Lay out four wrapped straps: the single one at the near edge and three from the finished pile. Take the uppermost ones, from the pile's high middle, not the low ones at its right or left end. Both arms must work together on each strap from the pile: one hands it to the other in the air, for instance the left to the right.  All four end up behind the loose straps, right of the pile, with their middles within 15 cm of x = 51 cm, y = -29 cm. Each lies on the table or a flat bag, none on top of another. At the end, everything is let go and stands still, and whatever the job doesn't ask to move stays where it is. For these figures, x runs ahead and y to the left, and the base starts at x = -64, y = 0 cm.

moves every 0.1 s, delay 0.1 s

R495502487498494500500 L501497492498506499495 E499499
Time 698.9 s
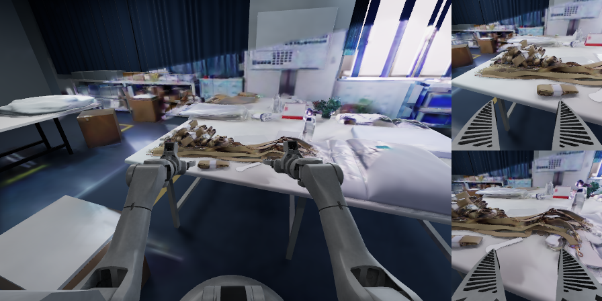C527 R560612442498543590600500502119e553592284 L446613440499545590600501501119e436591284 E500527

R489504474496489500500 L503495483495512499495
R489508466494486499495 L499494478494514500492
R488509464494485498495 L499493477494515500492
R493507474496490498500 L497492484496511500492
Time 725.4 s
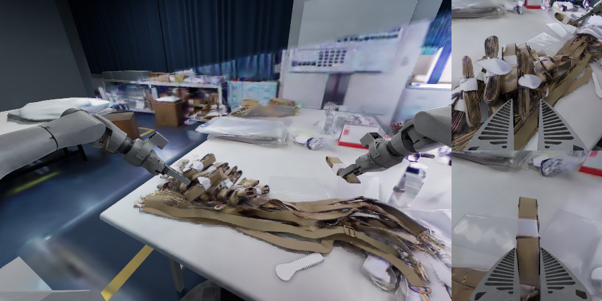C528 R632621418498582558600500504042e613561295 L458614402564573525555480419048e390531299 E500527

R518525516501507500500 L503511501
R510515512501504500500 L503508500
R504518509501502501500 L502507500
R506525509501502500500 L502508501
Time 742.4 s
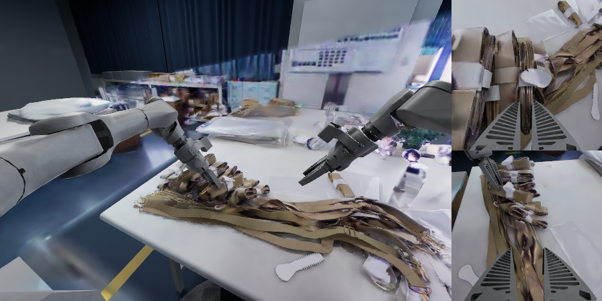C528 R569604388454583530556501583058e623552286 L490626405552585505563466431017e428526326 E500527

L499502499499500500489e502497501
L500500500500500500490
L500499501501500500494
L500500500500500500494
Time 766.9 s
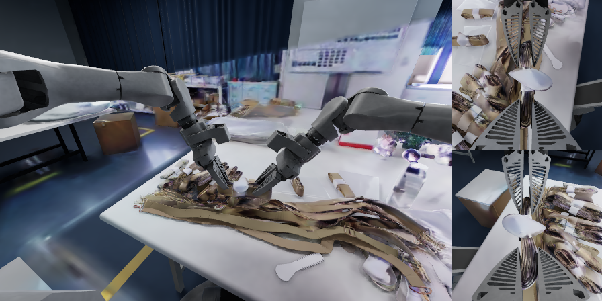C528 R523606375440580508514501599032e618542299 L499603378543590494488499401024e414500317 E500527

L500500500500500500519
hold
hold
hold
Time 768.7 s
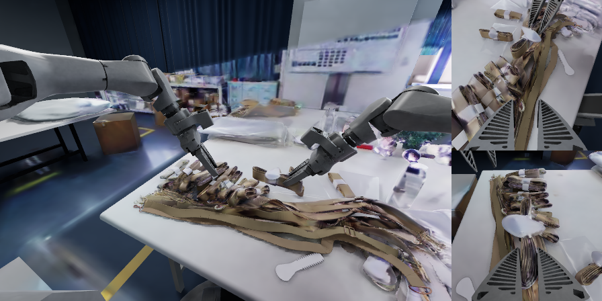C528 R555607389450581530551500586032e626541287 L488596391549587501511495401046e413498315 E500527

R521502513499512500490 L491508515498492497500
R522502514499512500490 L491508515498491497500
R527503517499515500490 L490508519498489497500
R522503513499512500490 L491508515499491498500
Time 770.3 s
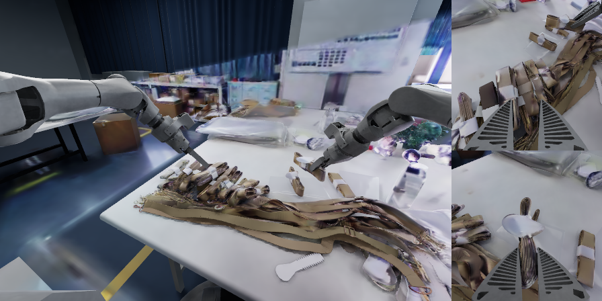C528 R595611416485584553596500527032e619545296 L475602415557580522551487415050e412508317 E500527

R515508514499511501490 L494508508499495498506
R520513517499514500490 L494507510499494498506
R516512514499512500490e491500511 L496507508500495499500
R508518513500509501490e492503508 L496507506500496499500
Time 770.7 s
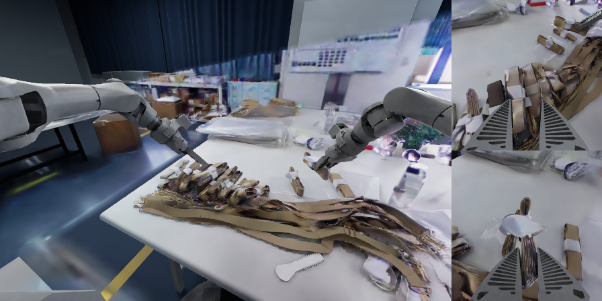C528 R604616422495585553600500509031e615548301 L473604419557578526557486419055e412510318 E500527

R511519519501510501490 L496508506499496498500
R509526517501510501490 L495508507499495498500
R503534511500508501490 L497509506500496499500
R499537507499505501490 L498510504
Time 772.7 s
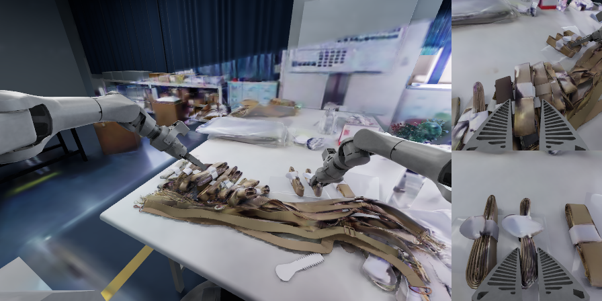C528 R609645431505584554599500489031e603559307 L470611424557576531563484424055e412515319 E500527

hold
hold
hold
hold
R500500499500500500520 L502505501500499500500
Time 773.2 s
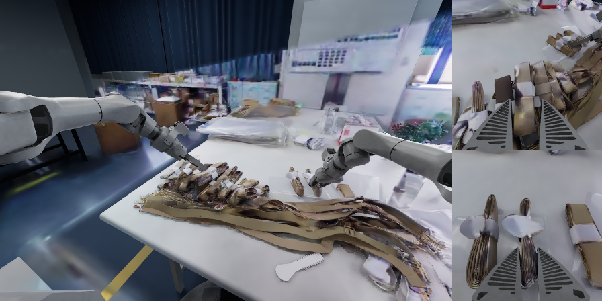C528 R609645431505584553599500489031e603559307 L470612423556577531563484424055e412515319 E500527

R500500500500500500520 L503509502499498500500
R500500500500500500514 L505512501499498500500
L504514502499497500500
R499485497 L504514501
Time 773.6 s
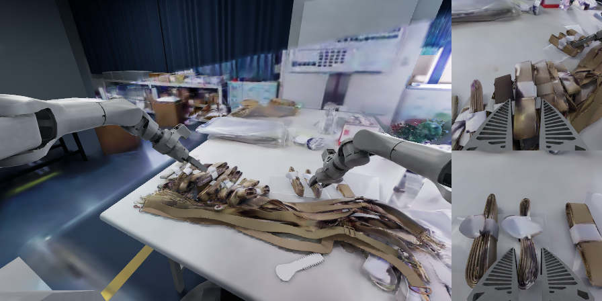C528 R609646431505584553599500489049e604559306 L471615425556577532565484426055e413517320 E500527

R499472493 L505513502
R496465490500497501500 L505509503
R494465488500495500500 L505506502500499499500
R494465490500495500500 L503505502
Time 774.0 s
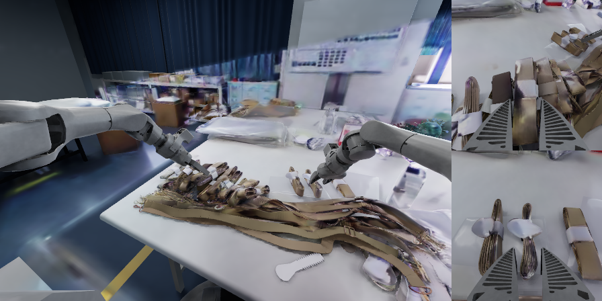C528 R607636428504585553600500492050e608556304 L473620425555577532566483427055e415519321 E500527

R491466489500492500500 L502504501
R488465488500490500500 L502502501
R486464487501489500500 L502502501
R485466486501487500500 L502501501500500500494
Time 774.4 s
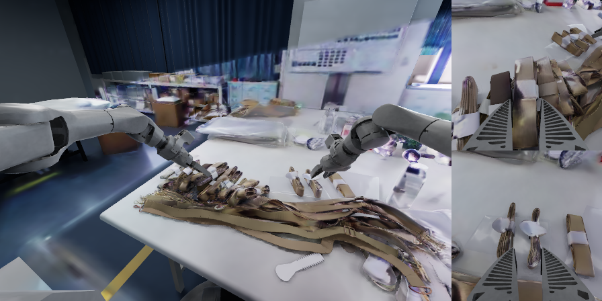C528 R602624422497585553600501504050e614551300 L474622426555577533567483427055e416520321 E500527

R483469485501485500500 L501500501500500500494
R486474487500488499500 L501500500500500500488
R483479485500488499508 L501500500500500500488
R477480483500485500508 L500500500500500500488
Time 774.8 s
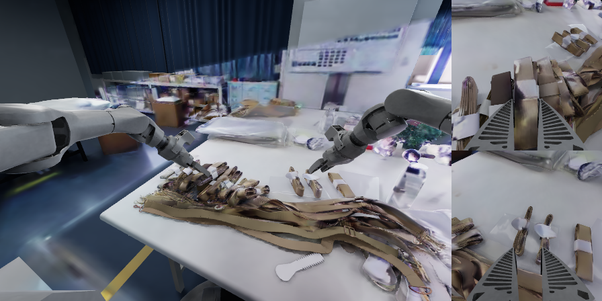C528 R595614417487584552597501523051e619546297 L474622426555577533567483427046e416520321 E500527

R482484486500488500505 L500499500500500500488
R481485486501489499506 L500499500500500500488
R476486482501486499506 L500499500500500500488
R480489485500488499500 L500499500500500500488
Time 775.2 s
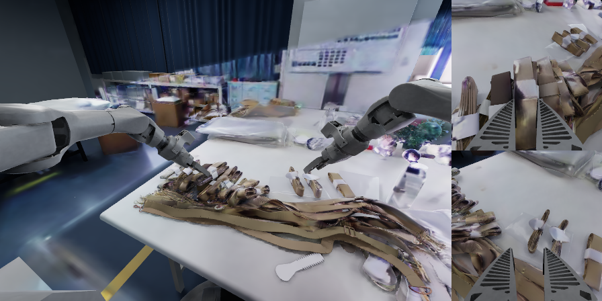C528 R586608410478584549591501541060e621543294 L474622426555577533567483427040e416520321 E500527

R479489487501488500505 L500500500500500500494
R473489484501486500505 L500500500500500500494
R478490487501489500500 L500500500500500500494
R478490488501488500505 L500500500500500500504
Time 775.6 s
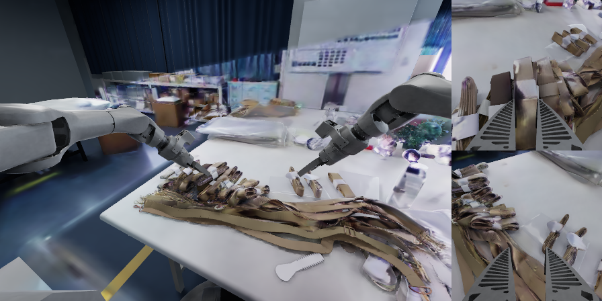C528 R576606403469584544582500557066e623540292 L474622426555577533567483427040e416520321 E500527

R473491485501486499505
R476491488501488500500
R476491487501488500500 L500499500
R473491484501486500500 L500497500
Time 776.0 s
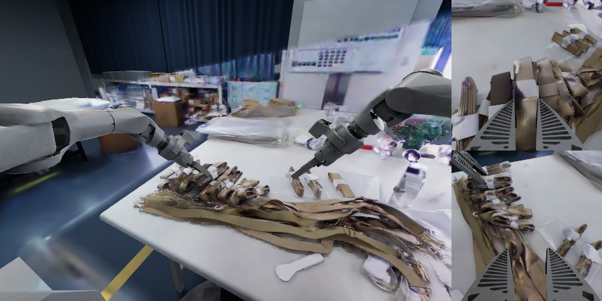C528 R567604397462584538571500570070e624539291 L474622426555577533567483427040e416520321 E500527

R476491487501488500500 L499497500
R476491487501488500500 L499496501
R471491484501486500500 L500494501
R475491487502488500500 L500494501
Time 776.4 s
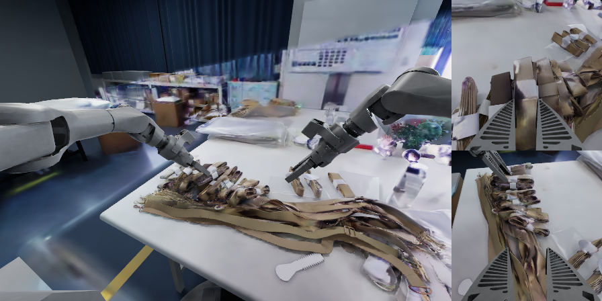C528 R557601390456584531557500582070e624538291 L474621426555577533567483427040e416520321 E500527

R475491487502488500500 L500493501
R472492483501485500500 L500492501
R475492486501487500500 L500492501
R475491487501488500500 L501492500
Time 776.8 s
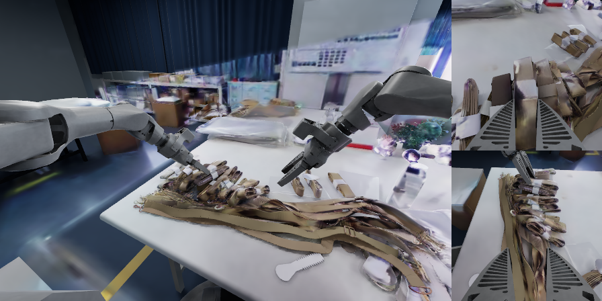C528 R547599383451584523541499591070e623538292 L474619426555577533567483427040e416519321 E500527

R475492486501488500500 L501493500
R476493487501488500500 L500493501
R485495493501493500500 L500495501
R488495495501494500500 L500496501
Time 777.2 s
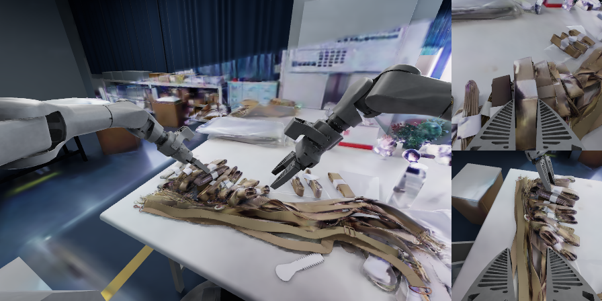C528 R539597378448584516526498596070e622537295 L474617426555577532567483427041e415518321 E500527

R488495494501494500500 L500496501
R488495494501494500500 L500496501
R490496495500495500500 L500497501
R492496496500496500500 L500497501
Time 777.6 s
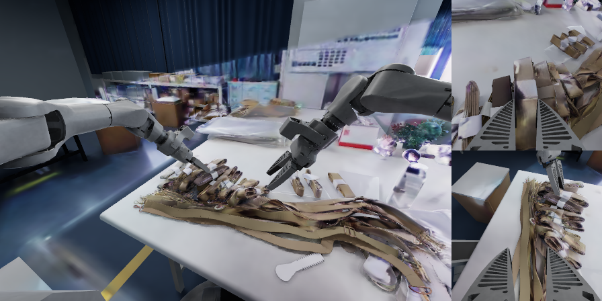C528 R534596375447584512519498598070e621537296 L474617426555577533567483427041e415517321 E500527

R494496498501497500500 L500497501
R494497498501497500500 L500497501
R494497497500497500500 L500497500
R494497497500497500500 L500498500
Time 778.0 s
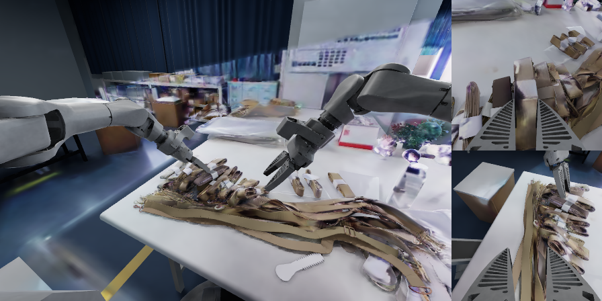C528 R532596373446584510514498599070e620537298 L474616426555577533567483427041e415517321 E500527

R496497499
R498497500
R500498501
hold
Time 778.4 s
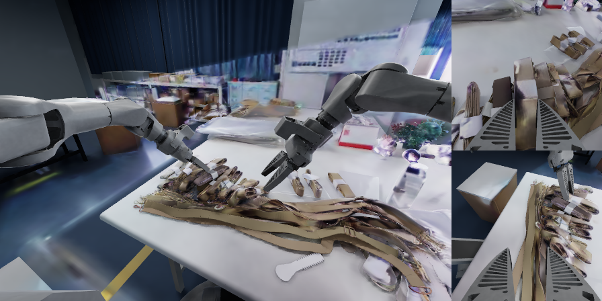C528 R530595373446584509512498599070e620537298 L474616426555577533567483427041e415517321 E500527

hold
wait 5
L501491500500500500490
L501483500
L503476496500503501490
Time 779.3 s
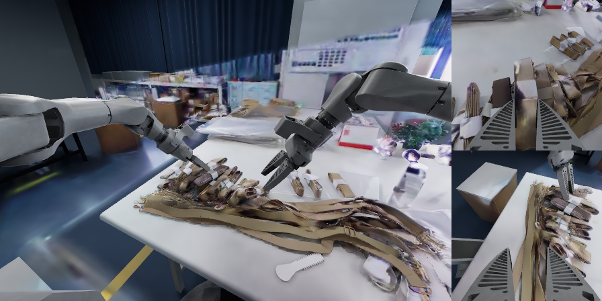C528 R530595373446584509512498599070e620537298 L474614426555577533567483427040e415516320 E500527

L506473490500505501490
L510480481502510503490
L513489474503514504490
L509494483502509503490
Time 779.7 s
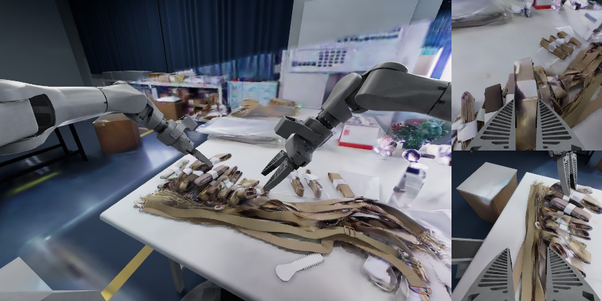C528 R530595373446584509512498599070e620537298 L479605419557578527559484421040e413511319 E500527

L510496483502509503490
L514500475502513504490
L513499478502512502490
L513498479503512502490e493502496
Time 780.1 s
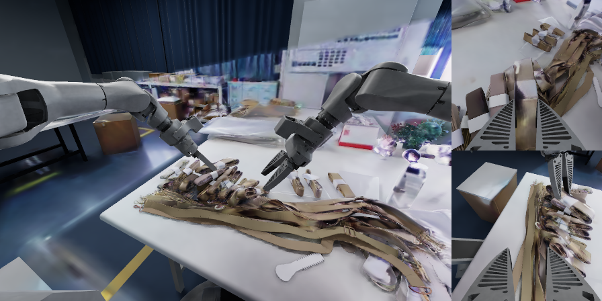C528 R530595373446584509512498599070e620537298 L484604410558579519546488412040e411508317 E500527

L515500474504514503490
L514504476502511502490
L513503476502512502490
L516501473503515503490
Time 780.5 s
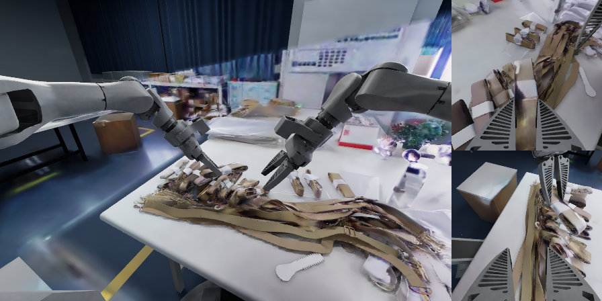C528 R530595373446584509512498599070e620537298 L491603401558580513531492405040e409508316 E500527

L514499478503512502490
L514499479504511502490
L516500474504514502490
L514499478503512501490
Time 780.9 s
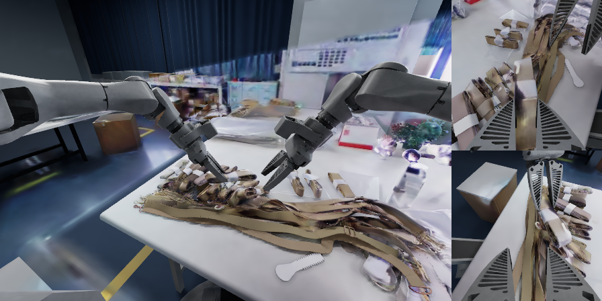C528 R530595373446584509512498599070e620537298 L497603391557582505513497401040e408507315 E500527

L512499482503510500490
L511500483503510500490
L510501484503509501490
L508501488502507501490
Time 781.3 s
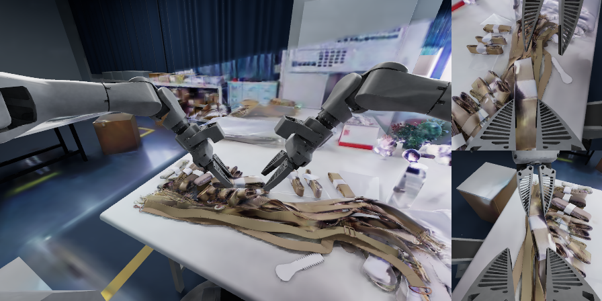C528 R530595373446584509512498599070e620537298 L503603383558582500499501400040e408506315 E500527

L507501491502506500490e499505500
L506501493502505500490e498506500
L504504491500504500490
L503504493500503500490
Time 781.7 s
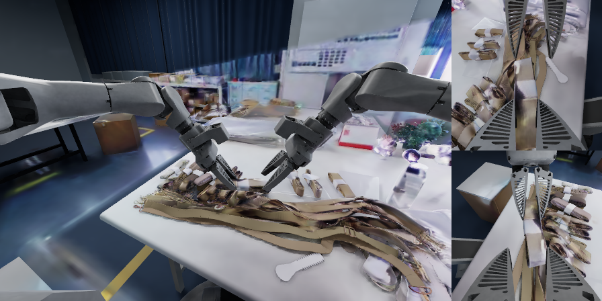C528 R530595373446584509512498599070e620537298 L506602379558582497491503400040e408507315 E500527

L503502495501503500490
L503502494501503500490
L503502494501503500490
L502502496
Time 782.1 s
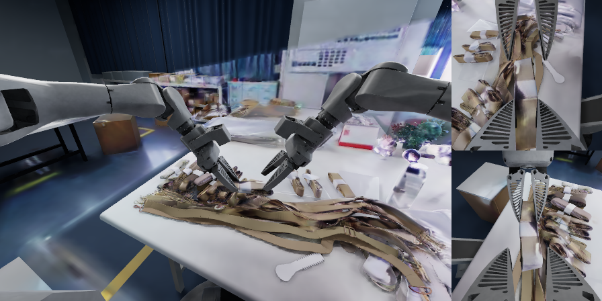C528 R530595373446584509512498599070e620537298 L507602377558582496488503401040e408507315 E500527

L500503499
L499503500
L499502501
L499503501
L499503500
L499502500
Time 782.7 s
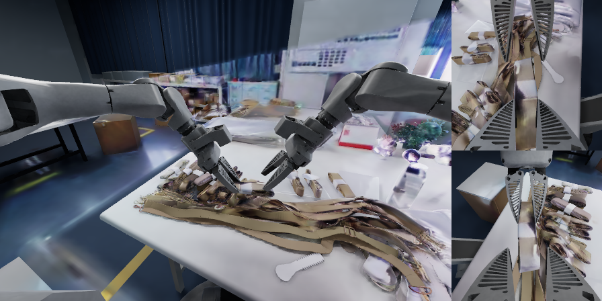C528 R530595373446584509512498599070e620537298 L508602376558582495487504401040e408507315 E500527

hold
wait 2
R498507501501498501500
R496515502501496502500
R494521501500496502500
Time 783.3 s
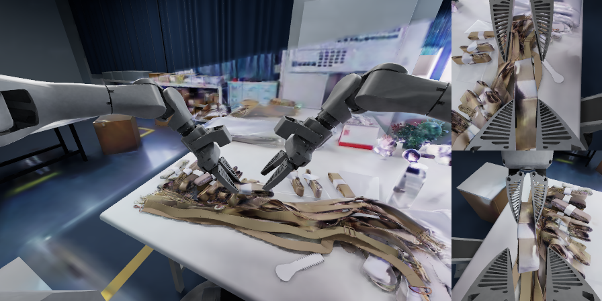C528 R530596373445583509510496599070e620538298 L507602376558582495486504401040e408508315 E500527

R492522501500496502500
R492518501
R493514500
R496508499500500500493
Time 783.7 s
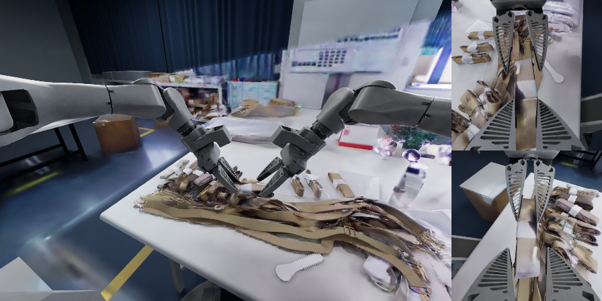C528 R527603374443582507506496600070e619541299 L507602376558582495486504401040e408508315 E500527

R498504499500500500493
R499503499500500500485
R500503499500500500485
R500503499500500500485
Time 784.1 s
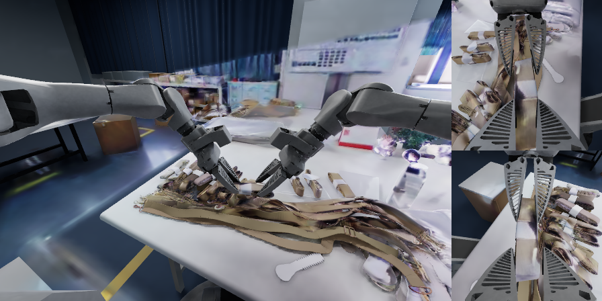C528 R527604374443582507506496600052e618541299 L507602376558582495487504401040e408508315 E500527

R500502499500500500485
R500501499500500500485
R500501500500500500485
R500501500500500500485
